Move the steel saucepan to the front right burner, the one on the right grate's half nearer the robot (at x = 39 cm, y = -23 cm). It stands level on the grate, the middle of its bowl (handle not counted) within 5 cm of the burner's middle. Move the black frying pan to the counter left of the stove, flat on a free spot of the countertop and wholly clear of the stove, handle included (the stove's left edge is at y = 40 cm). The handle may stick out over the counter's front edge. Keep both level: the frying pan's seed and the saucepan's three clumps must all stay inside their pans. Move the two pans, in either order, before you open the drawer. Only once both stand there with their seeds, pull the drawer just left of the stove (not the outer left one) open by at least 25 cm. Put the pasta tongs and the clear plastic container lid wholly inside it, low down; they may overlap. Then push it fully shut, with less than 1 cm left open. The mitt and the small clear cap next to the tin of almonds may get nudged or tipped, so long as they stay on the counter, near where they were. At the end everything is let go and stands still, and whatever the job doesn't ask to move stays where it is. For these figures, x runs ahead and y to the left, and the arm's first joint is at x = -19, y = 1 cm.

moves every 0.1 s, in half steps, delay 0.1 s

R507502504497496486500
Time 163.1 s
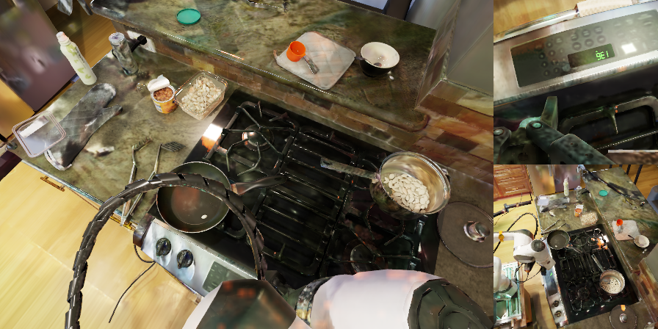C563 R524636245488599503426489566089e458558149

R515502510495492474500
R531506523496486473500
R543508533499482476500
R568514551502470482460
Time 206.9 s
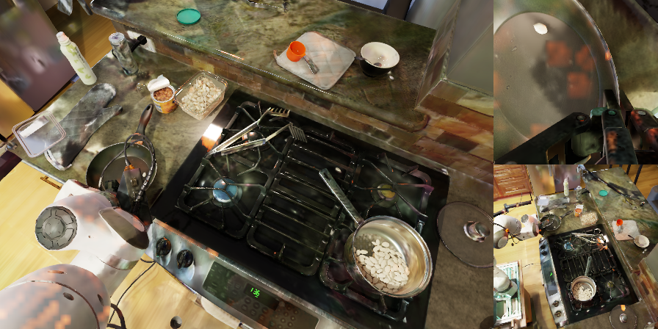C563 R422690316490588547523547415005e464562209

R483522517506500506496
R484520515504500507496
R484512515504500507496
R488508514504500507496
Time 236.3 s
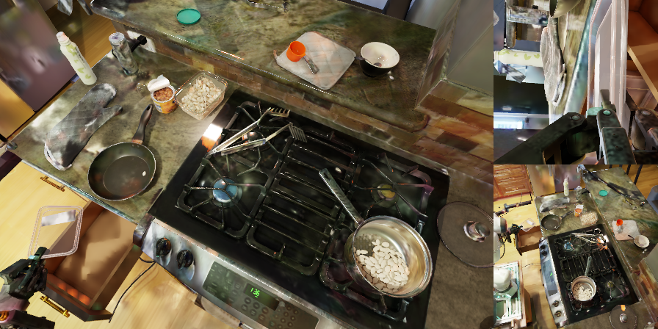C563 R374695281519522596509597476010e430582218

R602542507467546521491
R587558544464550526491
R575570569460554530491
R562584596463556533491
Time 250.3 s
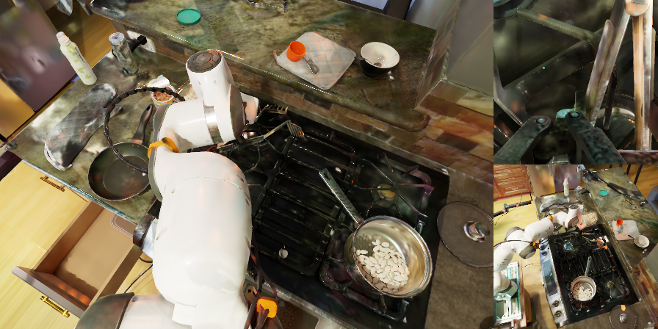C563 R498676360515598510448499585048e488584234

R394382394480460522490
R388386375476456524490
R383396365474454525490
R382406361474452525490
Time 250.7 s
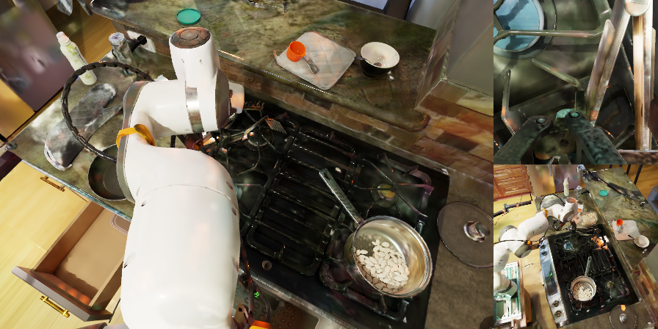C563 R481662349501600503433499574048e486577228

R382412361476452526490
R382418361476450526490
R384420359476450526490
R384422359477450528490
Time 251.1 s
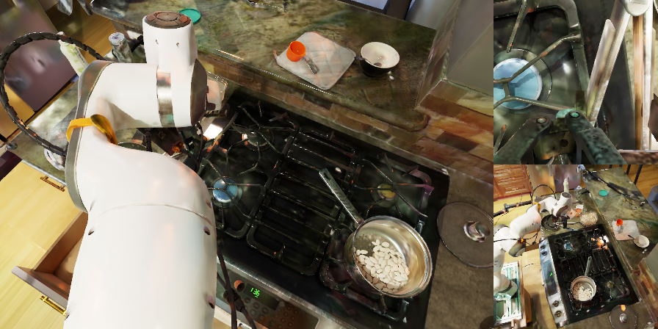C563 R462653334488599490418495558048e483571222

R382426358477452528490
R382428358475452529490
R384434357475452529490
R385438358474452531490
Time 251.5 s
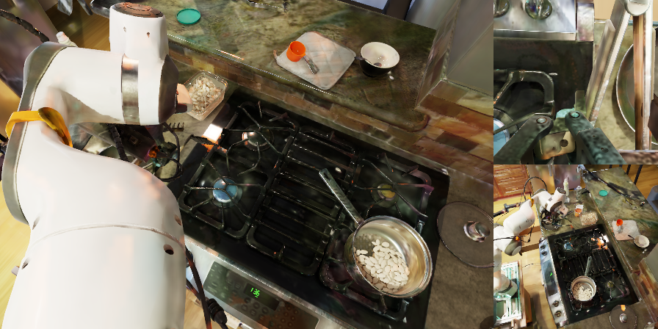C563 R443645318477594475409488539048e480568218

R385444358473452529490
R384448357471454531490
R384458357471456531490
R382468355471456531490
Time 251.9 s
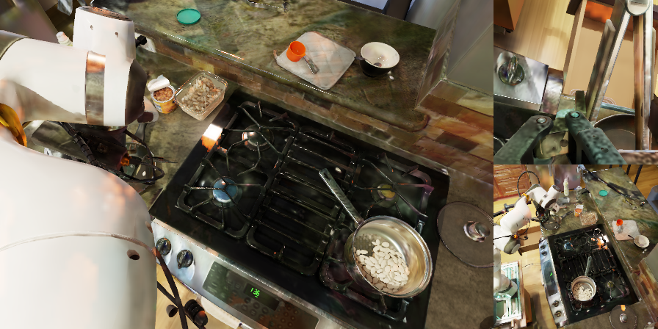C563 R424639301470585457405477522048e478567217

R388484355471458528490
R394498355471460528490
R409520365474464522490
R423536374478468518490
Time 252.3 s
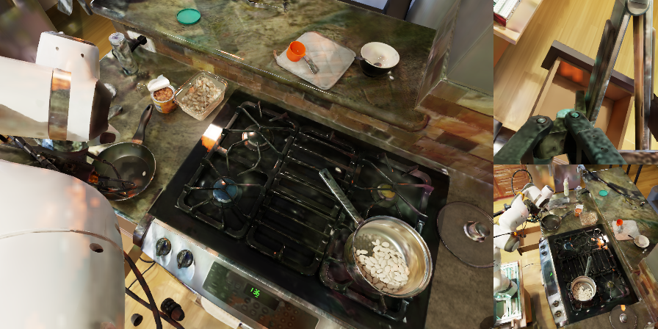C563 R407641283469574441406467508048e475567217

R443558386486474511490
R452574399494478506490
R465600412506484500490
R476618420513486493490
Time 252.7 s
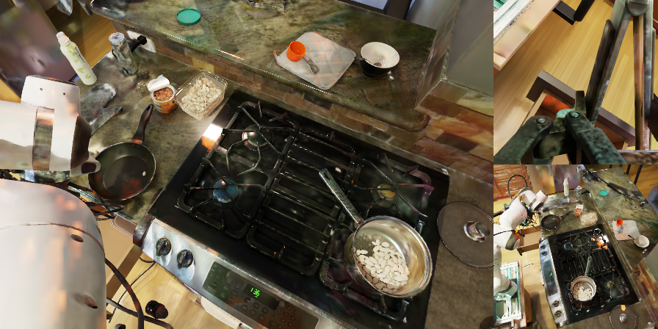C563 R398654271473570434407464500048e473567218

R493636432523490486490
R507646444531494481490
R518648464540498475490
R527648476544504471490
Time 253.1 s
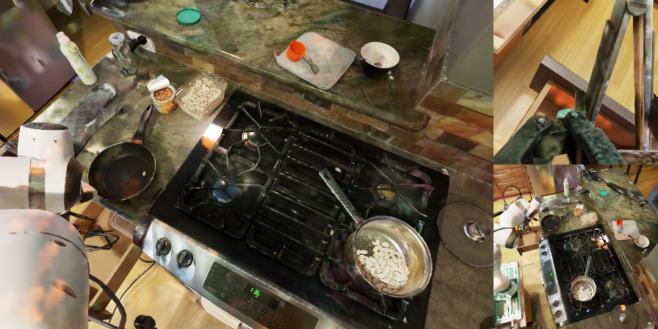C563 R394678265479579442405470495048e470567218

R531644498547512468490
R531640515549518467490
R525632537550524465490
R516628554550528468490
